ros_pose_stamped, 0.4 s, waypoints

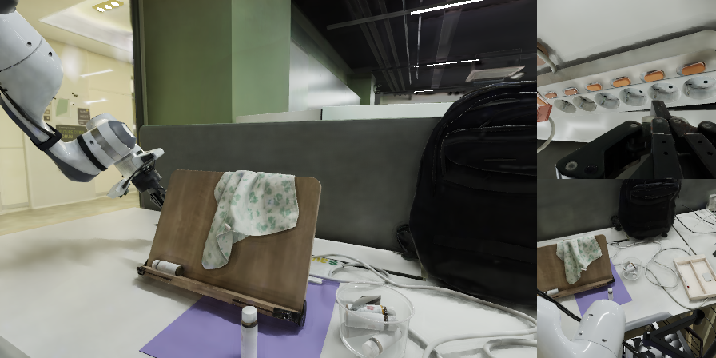R 711 309 96, 40 -40 -82, 41 88 -23, 0. Camera 82 -327 316, 89 44 -12, 45 -89 1
pose: {position: {x: 0.7110, y: 0.3093, z: 0.0964}, orientation: {x: 0.171, y: 0.939, z: -0.170, w: 0.246}}
gripper: {position: 0.0000}

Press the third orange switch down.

pose: {position: {x: 0.7070, y: 0.3043, z: 0.1123}, orientation: {x: 0.177, y: 0.936, z: -0.178, w: 0.246}}
gripper: {position: 0.0005}
